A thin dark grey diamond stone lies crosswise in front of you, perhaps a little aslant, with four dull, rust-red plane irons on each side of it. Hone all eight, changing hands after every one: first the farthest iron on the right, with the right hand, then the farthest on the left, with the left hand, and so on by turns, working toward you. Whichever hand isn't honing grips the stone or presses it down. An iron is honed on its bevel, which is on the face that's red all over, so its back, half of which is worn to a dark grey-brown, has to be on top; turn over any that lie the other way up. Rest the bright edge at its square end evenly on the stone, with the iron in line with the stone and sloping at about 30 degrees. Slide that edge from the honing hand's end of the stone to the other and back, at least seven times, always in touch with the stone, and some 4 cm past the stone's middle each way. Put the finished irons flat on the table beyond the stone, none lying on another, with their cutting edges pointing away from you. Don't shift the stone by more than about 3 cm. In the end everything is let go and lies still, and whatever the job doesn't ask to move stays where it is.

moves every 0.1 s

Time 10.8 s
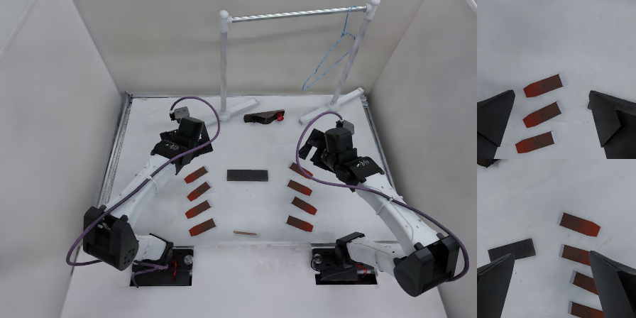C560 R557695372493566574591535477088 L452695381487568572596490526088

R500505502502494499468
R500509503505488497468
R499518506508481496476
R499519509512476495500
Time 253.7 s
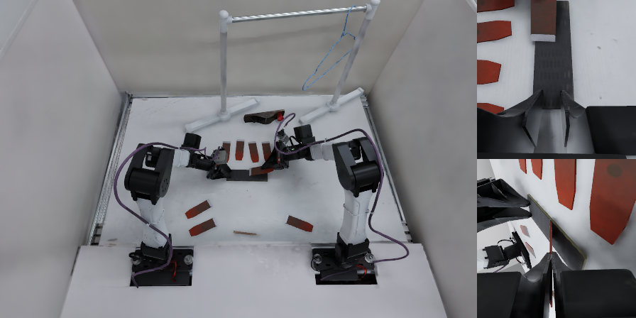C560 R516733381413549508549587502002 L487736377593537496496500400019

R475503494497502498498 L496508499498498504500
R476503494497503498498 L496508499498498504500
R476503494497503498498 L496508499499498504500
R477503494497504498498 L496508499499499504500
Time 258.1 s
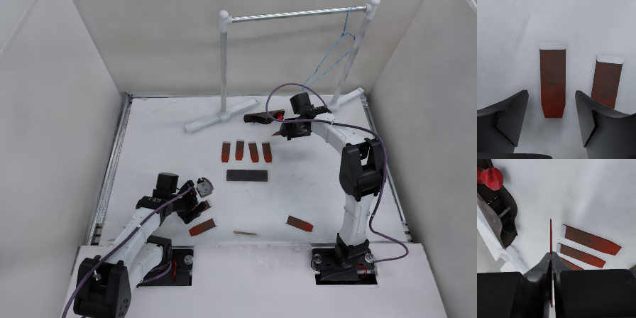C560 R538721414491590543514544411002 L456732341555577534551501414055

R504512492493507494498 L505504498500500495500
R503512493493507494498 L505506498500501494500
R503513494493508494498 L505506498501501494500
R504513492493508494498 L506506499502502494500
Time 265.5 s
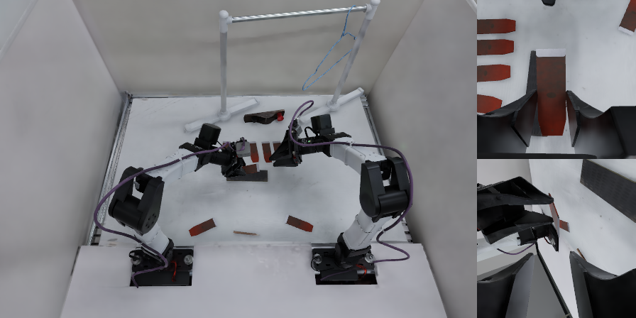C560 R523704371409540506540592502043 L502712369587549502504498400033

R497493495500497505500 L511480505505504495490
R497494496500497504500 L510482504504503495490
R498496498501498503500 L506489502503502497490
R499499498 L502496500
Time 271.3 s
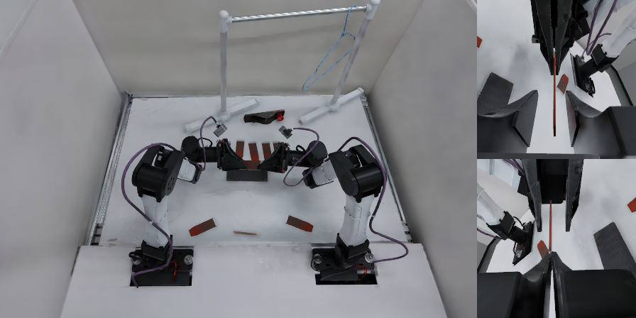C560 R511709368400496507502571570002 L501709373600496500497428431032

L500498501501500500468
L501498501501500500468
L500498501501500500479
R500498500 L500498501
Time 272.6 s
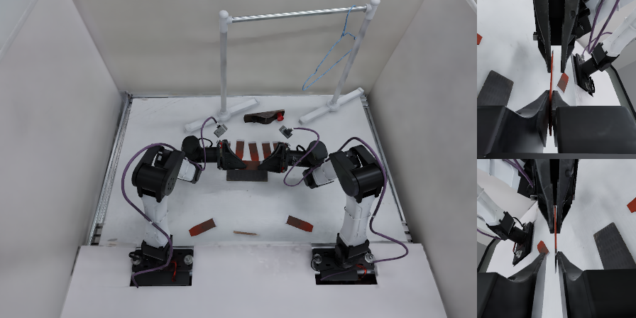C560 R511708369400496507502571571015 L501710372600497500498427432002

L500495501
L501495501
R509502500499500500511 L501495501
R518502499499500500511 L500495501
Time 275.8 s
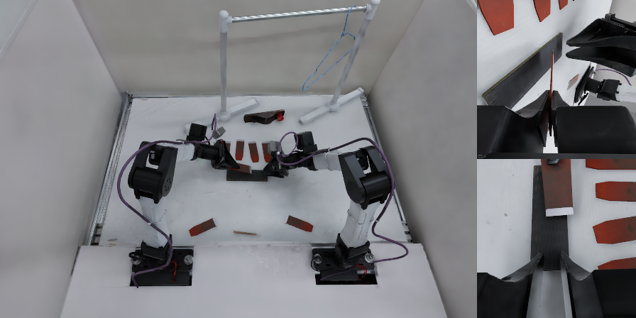C560 R519735375409542501502501600020 L494729380587548508548413500002

L500499497
hold
hold
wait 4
R503505498 L491500494500504496498
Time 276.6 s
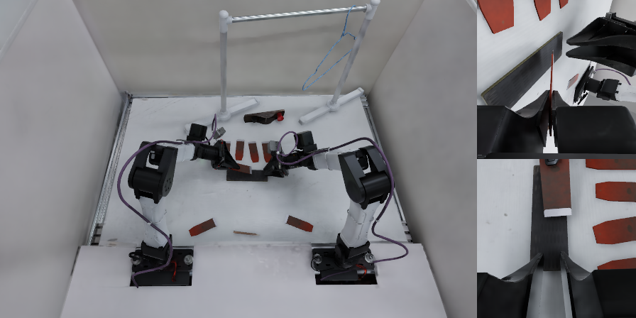C560 R519734375410543501501501600020 L494729380587548507548412501002

R505510497 L481501490501508494498
R505512497 L472504488500509494498
R504513497 L466509489500508495498
R503511496 L467513488499505496498
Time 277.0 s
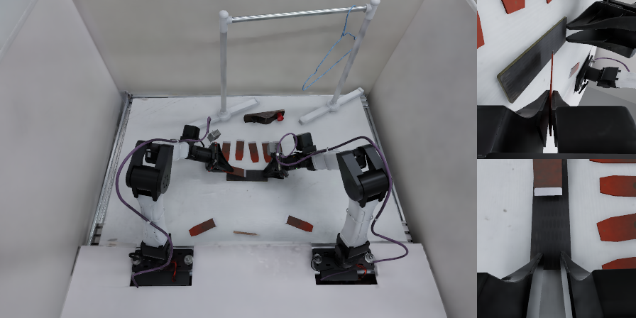C560 R519737375410543500501501600020 L488730377590545502545410500002

R502510497 L472514486499503497498
R502509498 L478511488499502497498
R502510497 L482510489499502498498
R503512496 L484515490499501501498
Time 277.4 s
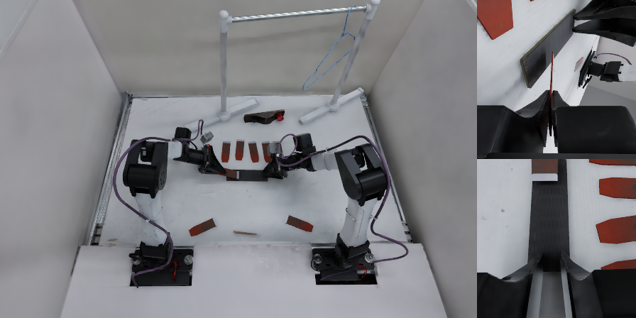C560 R519738375409541500500499600020 L480733376590543502543410499002

R504514496 L484519492500500505498
R505515495 L495517500502499508498
R506516495 L504516506503498510498
R506516494498501497500 L513514506502499510498
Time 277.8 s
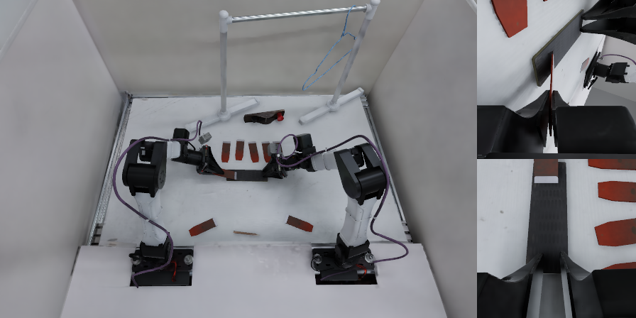C560 R518738376408539500499498600020 L479735377589545503545411497002

R507517495498502497500 L520511505501499508498
R507517495498502496500 L523511504501499508498
R508517495498502496500 L524510505502498508498
R508515495497502496500 L524510506502498508498
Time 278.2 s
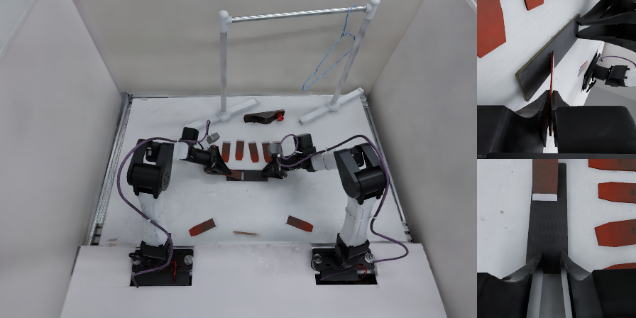C560 R518738376408539500499498600020 L486734376589547501547412498002

R508513496497503496500 L523510506502497508498
R508512495497503496500 L523510506502496508498
R507513495497502496500 L523510506502496508498
R507513495497502496500 L523510506502495508498
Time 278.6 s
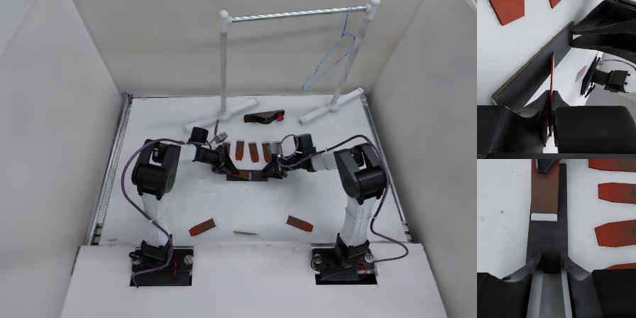C560 R518738376408538500498498600020 L494734376588548501548412498002

R507513495497502495500 L524510505502495508498
R507513494497502495500 L523510505502494508498
R507512495497502496500 L522510505502494508498
R507512494497502496500 L500512503501496506498
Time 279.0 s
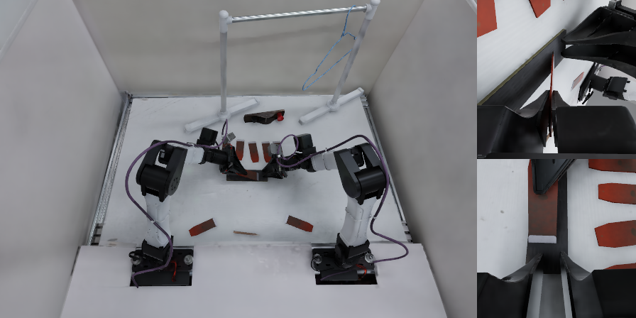C560 R518738376408538499498497600020 L502734376587550502550413498002

R506512494496502496500 L478513501501499505498
R505512494496502496500 L467514500500500505498
R505512494496502496500 L456513499500501504498
R505512494496502496500 L449513499501501503498
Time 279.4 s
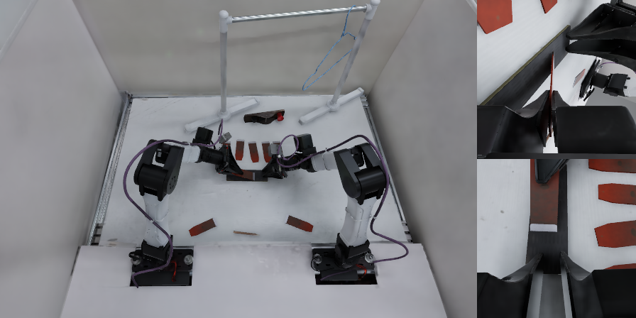C560 R518738376408538499498497600020 L495734376587549501549413498002

R506512494496502496500 L448512498502501502498
R506512494496502496500 L447512496502500503498
R506512494496502496500 L447511494502500503498
R506512494496502496500 L458511493502500503498
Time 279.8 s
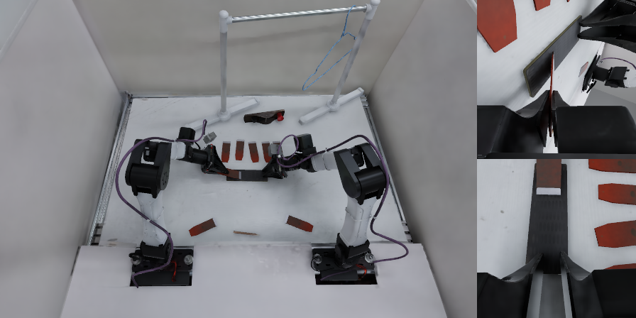C560 R518738376408538499498497600020 L481735377589546503546411498002

R505512494496502496500 L480511496502500505498
R505511495496502496500 L501511500502500506498
R505511495496502496500 L515511501502501507498
R505511495496502496500 L523510501502501507498
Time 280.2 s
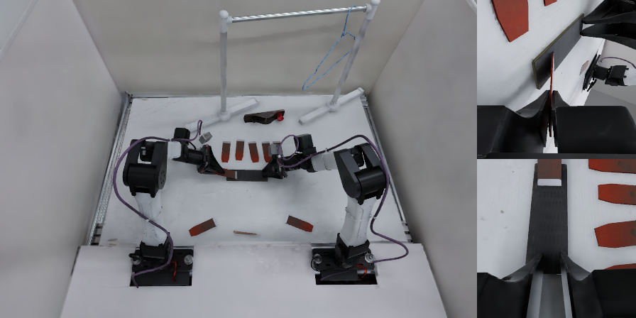C560 R518738376407538500498496600020 L480735377589546503546411498002

R505511495496502496500 L525510502502501507498
R505511495496502496500 L524510503502499507498
R505511495496502496500 L523511504502498508498
R505511495496502496500 L523510505502497508498
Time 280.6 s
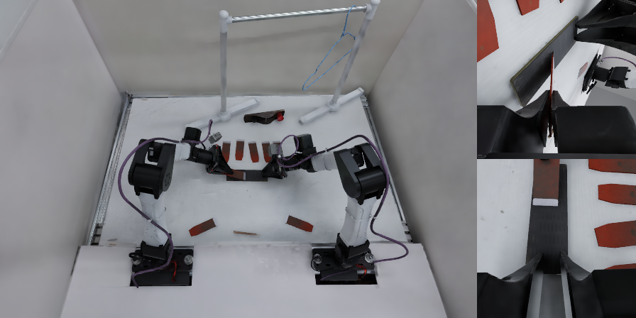C560 R518738376407538500498496600020 L489734377588547501547412497002

R505511495496502496500 L523510505502496508498
R505511495496502496500 L523510505501496508498
R505511495496502496500 L523510505502495508498
R505511495496502496500 L523510505502495508498
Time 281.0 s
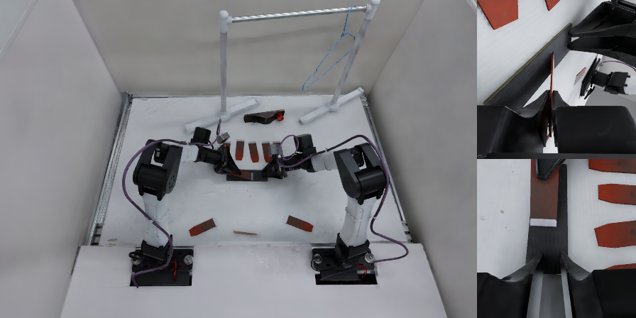C560 R518738376407538500498496600020 L496734376587549501549413498002

R505511495496502496500 L522510505502494507498
R506511495496503496500 L522510505502494507498
R506511495496502496500 L500511503501496506498
R505511495496502496500 L477513500500499505498
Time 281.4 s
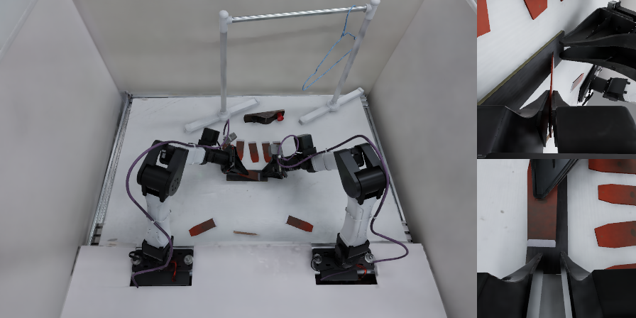C560 R518738376407538500498496600020 L502734376587550502550414498002

R505511495496502495500 L466514500500500504498
R505511495496502495500 L455513499500501503498
R506511495496503495500 L450513498501501503498
R506511496496503495500 L450512496501501502498
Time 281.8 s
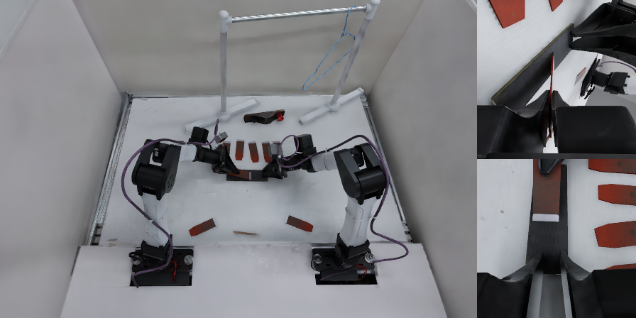C560 R518738376407538500498496600020 L492734377588548502548412498002

R506511496496503495500 L448512495502501502498
R506511496496503495500 L447511493502500502498
R506511496496503495500 L458511492502501503498
R506511496496503495500 L480511496502500505498
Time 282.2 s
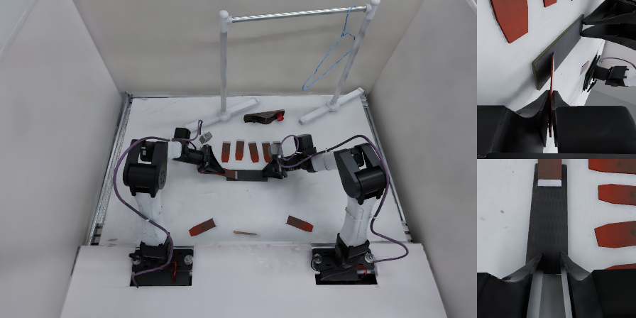C560 R518738376407538500498496600020 L478735378589546504546411499002

R506511496496503495500 L502511499502501506498
R506511496496503495500 L516511500502501507498
R506511496496503495500 L523510501502501507498
R506511496496503495500 L525510502502500507498
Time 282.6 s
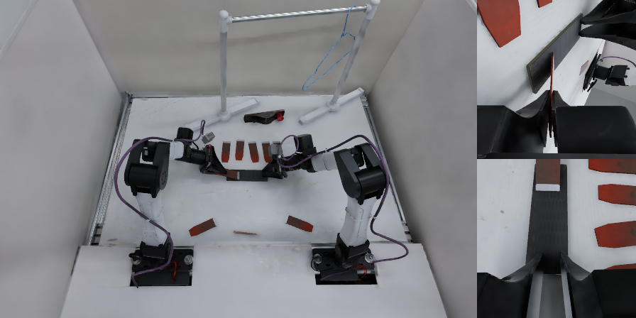C560 R518738376407538500498496600020 L483735377589546503546411497002

R506511496496503495500 L524510503501499507498
R506511496496503495500 L522510504501498507498
R506511496496503495500 L522510504501497508498
R506511496496503495500 L523510504501496507498
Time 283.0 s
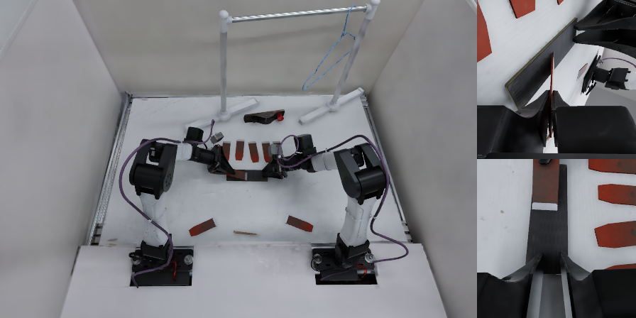C560 R518738376407538500498496600020 L489734377588547501547412497002

R507511496496503495500 L524510505502496507498
R507511496496503495500 L524510505502495507498
R506511496496503495500 L523510504502495507498
R506511495496503495500 L522510504501494507498
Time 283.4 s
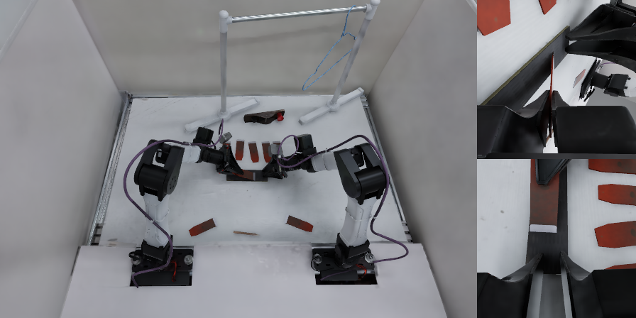C560 R518738376407538500498496600020 L498734376587549502549413498002

R506511495496503495500 L521510504501494507498
R506511496496503495500 L498512502501496506498
R506511496496503495500 L477513500500499505498
R506511496496503495500 L466514500500501504498
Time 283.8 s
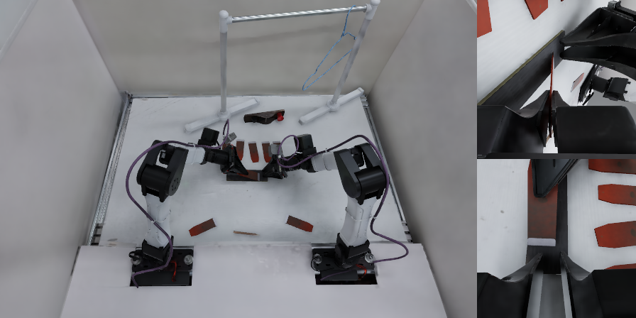C560 R518738376407538500498496600020 L501734376587550502550413498002

R507511496496503495500 L455513498500501503498
R506511496496503495500 L451513498501501503498
R506511496496503495500 L453512497501501503498
R506511495496503495500 L462512495501501503498
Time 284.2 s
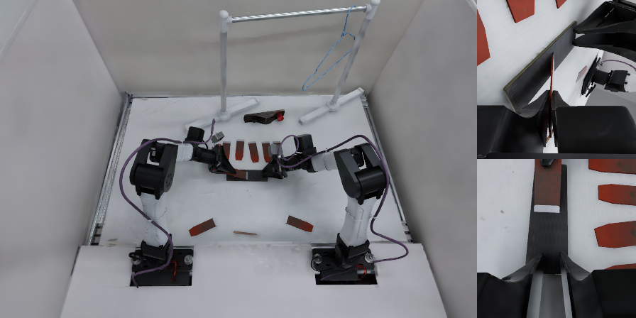C560 R518738376407538500498496600020 L489734377588548502548412498002

R506511496496503495500 L468511494501501503498
R507511496496503495500 L473511493501501504498
R506511496496503495500 L474511494501501504498
R506511496496503495500 L476510495501500504498
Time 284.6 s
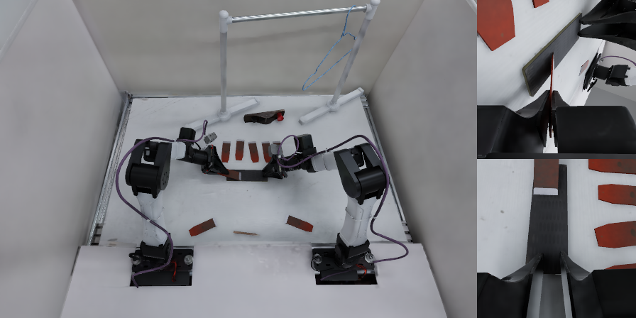C560 R518738376407538500498496600020 L482735377589546502546411497002

R506511496496503495500 L478510495501500504498
R506511496496503495500 L481510496501500504498
R506511496496503495500 L486507498500499503498
R506511496496503495500 L489504500499499502498
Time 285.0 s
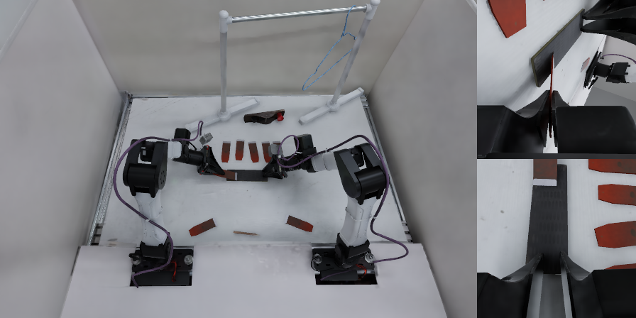C560 R518738376407538500498496600020 L479735376589546502546411497002

R506511496496503495500 L492502502498499501498
R507511496496503495500 L493501502498499500498
R506511496496503495500 L495501503
R506511496496503495500 L496501503
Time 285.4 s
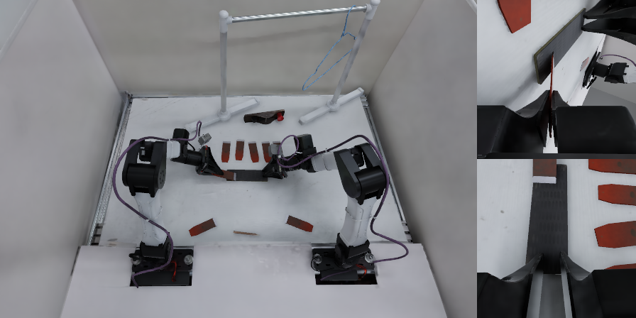C560 R518738376407538500498496600020 L478735376589546502546411500002

R506511496496503495500 L497501503
R506511496496503495500 L497501503
R507511496496503495500 L497501503
R506511496496503495500 L497501503
R506511496496503495500 L497501502
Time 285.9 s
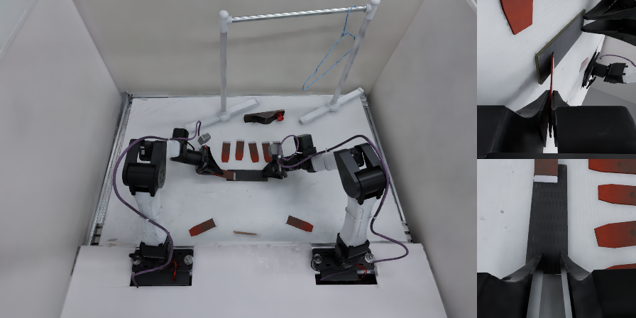C560 R518738376407538500498496600020 L477735377589546502546411500002

R506511495496503495500 L498501501
R506511496496503495500
R506511496496503495500
R506511496496503495500
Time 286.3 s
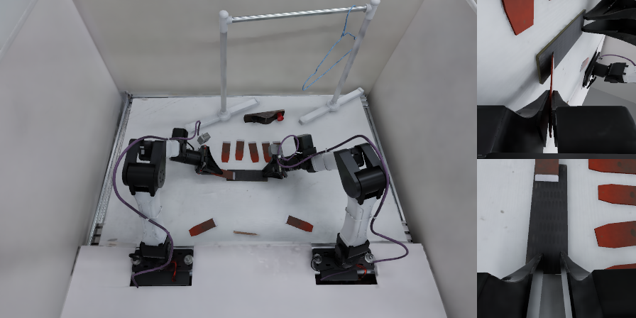C560 R518738376407538500498496600020 L477735377589545503546411499002

R507511496496503495500
R506511496496503495500
R506511496496503495500 L499501503500499501498
R506511495496503495500 L498501506501498502498
R506511496496503495500 L504502508501498503498
R506511496496503495500 L510504510502498505498
R506511496496503495500 L517503510502498505498
R506511496496503495500 L522503509502499505498
R507511496496503495500 L526503507502499504498
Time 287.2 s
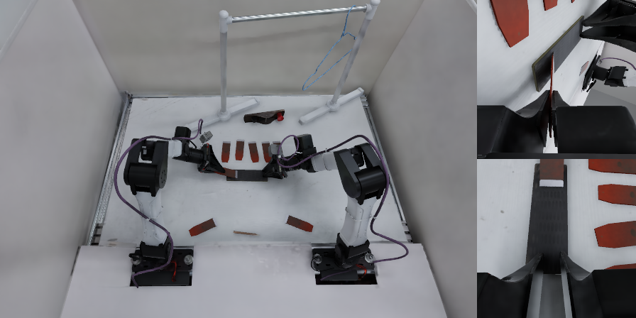C560 R518738376407538500498496600020 L480735378588547503547412499002

R507511496496503495500 L527503506501499504498
R507511496496503495500 L526503506501498504498
R506511495496503495500 L526503506501498504498
R506511495496503495500 L526503506501497504498
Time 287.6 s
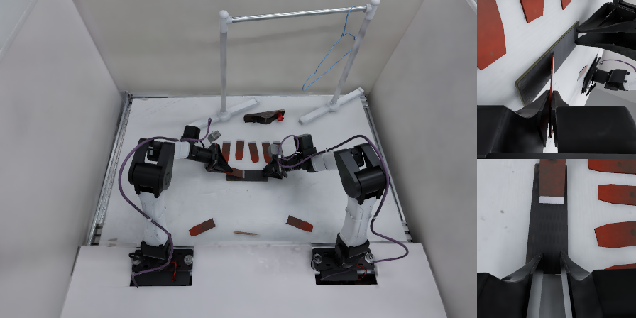C560 R518738376407538500498496600020 L488734379588548502548412498002

R506511495496503495500 L526502506501497504498
R506511496496503495500 L526502506501496504498
R506511496496503495500 L526502506501496504498
R506511496496503495500 L527502506501495504498
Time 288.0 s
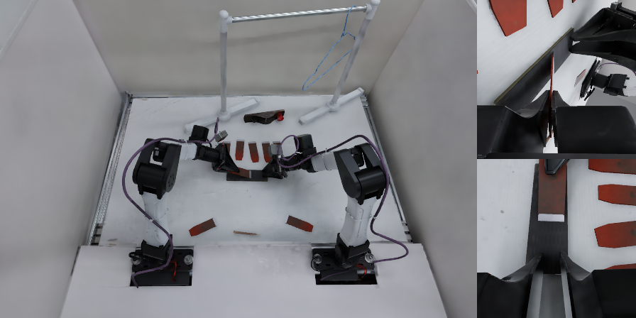C560 R518738376407538500498496600020 L494734378587549502549413498002

R506511496496503495500 L527502506501495504498
R506511496496503495500 L526502506501495504498
R506511496496503495500 L525502506501494503498
R506511496496503495500 L504503504501497502498
